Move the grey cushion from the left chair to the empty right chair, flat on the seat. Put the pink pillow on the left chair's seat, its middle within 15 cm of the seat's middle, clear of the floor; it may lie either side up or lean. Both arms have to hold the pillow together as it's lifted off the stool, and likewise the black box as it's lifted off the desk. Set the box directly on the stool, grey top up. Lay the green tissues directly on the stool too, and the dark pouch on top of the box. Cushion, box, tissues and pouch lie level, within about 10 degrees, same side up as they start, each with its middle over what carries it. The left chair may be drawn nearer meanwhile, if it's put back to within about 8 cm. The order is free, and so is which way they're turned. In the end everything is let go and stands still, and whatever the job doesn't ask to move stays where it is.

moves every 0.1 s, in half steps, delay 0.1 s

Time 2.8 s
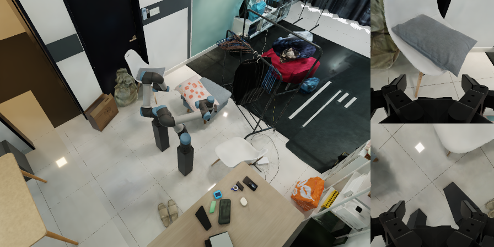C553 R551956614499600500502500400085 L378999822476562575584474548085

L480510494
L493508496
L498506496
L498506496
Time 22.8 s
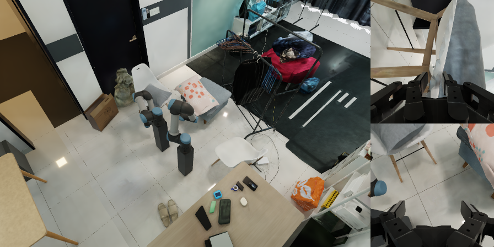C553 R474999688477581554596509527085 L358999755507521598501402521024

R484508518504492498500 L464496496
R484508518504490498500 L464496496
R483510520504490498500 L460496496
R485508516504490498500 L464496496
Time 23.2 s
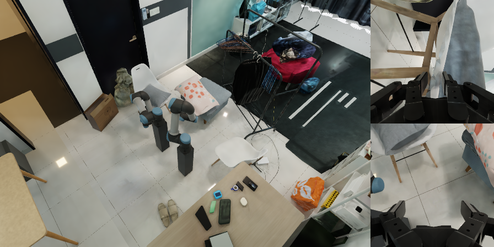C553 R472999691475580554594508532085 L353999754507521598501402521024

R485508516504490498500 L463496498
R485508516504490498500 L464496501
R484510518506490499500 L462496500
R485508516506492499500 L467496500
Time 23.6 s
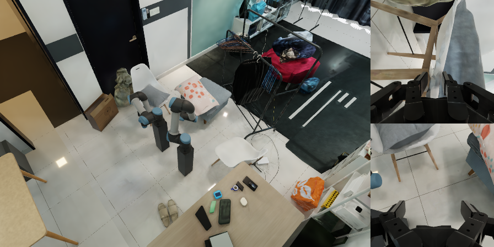C553 R469999693473579554592506538085 L348999753507521598501402520024

R488504511504494498500 L474496500
R491504511504494498500 L477496502
R491504511503494499500 L476496501
R490506512503492499500 L473496502
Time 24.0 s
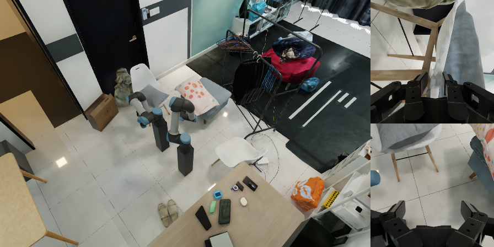C553 R467999695471578555591504541085 L344999753507521598501402521024

R490504512501494498500 L475496503
R489504510502494497500 L477496502
R492504509 L479496503
R493504507503496499500 L480496502
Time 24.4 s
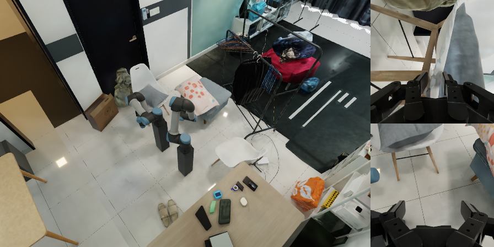C553 R466999697470578555589503545085 L341999753507521598501402521024

R495504508503496499500 L482496503
R494502506 L486496500
R496502507 L487496501
R495502508503496499500 L489496502
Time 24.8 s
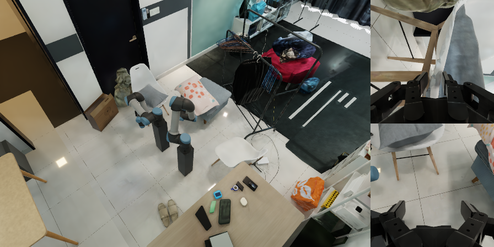C553 R465999697469578555589502546085 L339999753507521598501402521024

R495502508 L489496502
R493502507 L489496502
R494502506501496498500 L489496502
R496502507 L489496502
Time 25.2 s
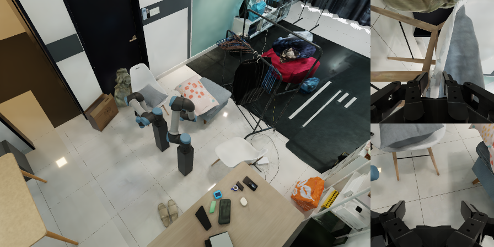C553 R464999698469577555588502548085 L338999754507521598501402520024

R496502507 L490496501
R496502507502498501500 L490496501
R494502506 L490496501
R496502507503496499500 L489496502
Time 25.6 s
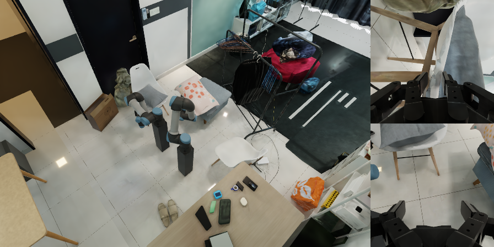C553 R463999699468577555587501549085 L338999754507521598501402521024

R496502507 L489496502
R496502507 L487496501
R496500507 L490496501
R496502507503496499500 L490496501
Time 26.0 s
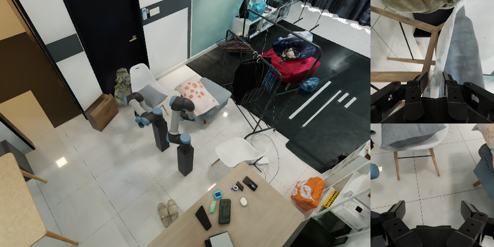C553 R463999699467577555586501550085 L337999754507521598501402520024

R496502507 L490496501
R497502505 L490496501
R500498504 L492496502
L492496502
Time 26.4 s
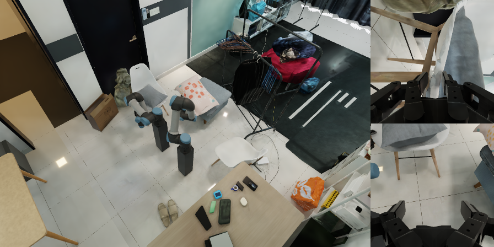C553 R462999700467577555586500552085 L337999754507521598501402521024

L492496502
L492496502
L494496501
L494496501
L494496501
L494496501
L494496501
L497496501
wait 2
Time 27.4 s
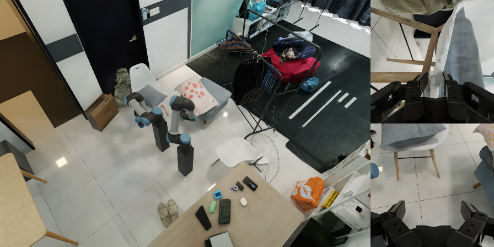C553 R462999700467577555586500552085 L336999754506521598501402521024

hold
L500502500
L500506500
L500506500500500500522
L503506499498500499522
L503504499498502499522
L503504499498502499514
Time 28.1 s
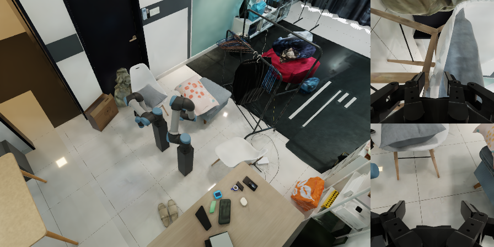C553 R462999700467577555586500552085 L336999754506520598501402520038

hold
L503504499
L503504499
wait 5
L495498490500498500512
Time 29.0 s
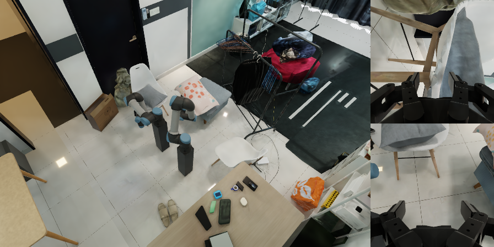C553 R462999700467577555586500552085 L336999754507521598501402521046

L491498477500494500512
L486496470500492500511
L487496468500492500500
L486496470
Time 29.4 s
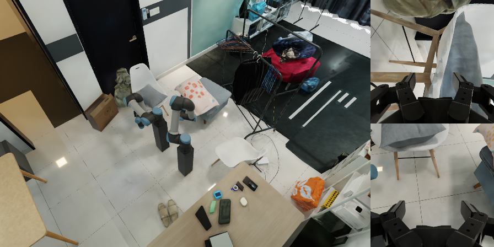C553 R462999700467577555586500552085 L335999750504521598500402521058

L488496471500494500500
L488498474
L489498476500494500500
L488498478
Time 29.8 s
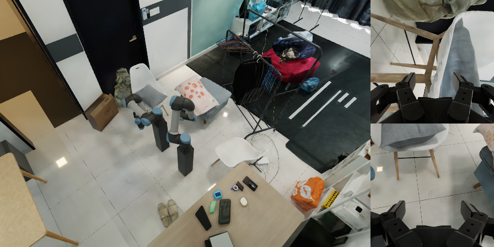C553 R462999700467577555586500552085 L332999745501521598500402521058

L490490479493492493514
L489482476487488487514
L489476476483486482512
L488474481481486481513
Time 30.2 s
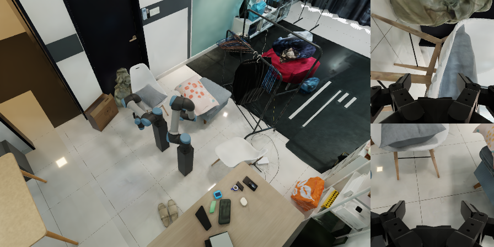C553 R462999700467577555586500552085 L331999742497526596494404526071

L491470485479486477513
L494474491483488482512
L496484495492492490500
L497494501
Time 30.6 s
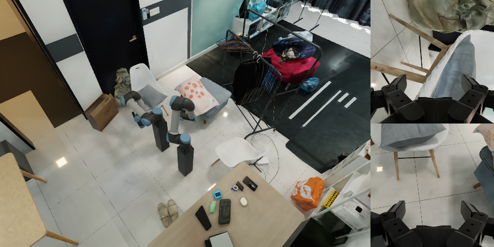C553 R462999700467577555586500552085 L330999739493538592480409536084

hold
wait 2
L495494504
L483484515498498496500
L468468532495496492500
